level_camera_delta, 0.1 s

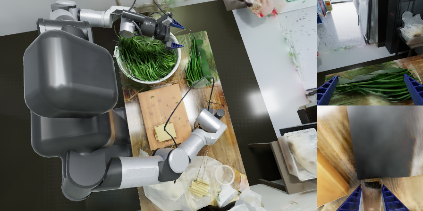R 241 1035 50, 5 99 -11, 98 -7 -20, 31. L 122 805 556, 96 29 -5, -6 1 -100, 103. Camera 1057, 0 97 23, 100 0 0

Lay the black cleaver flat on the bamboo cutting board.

R498468510500496499469
